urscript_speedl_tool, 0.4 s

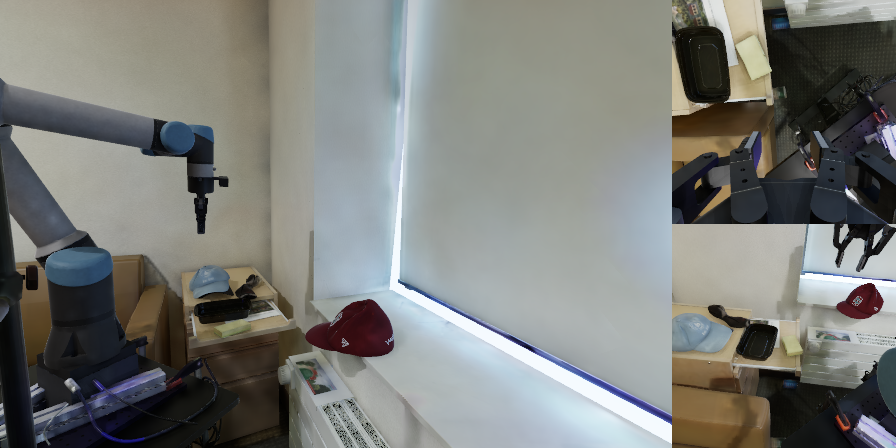R -417 151 1033, -5 100 7, 35 8 -93, 44. Camera 530, 0 13 99, 100 -2 0

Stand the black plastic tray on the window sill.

speedl(in_tool([0.040, -0.100, 0.266, 0.52, 0.01, -0.04]), a=5)
rq_move(160)
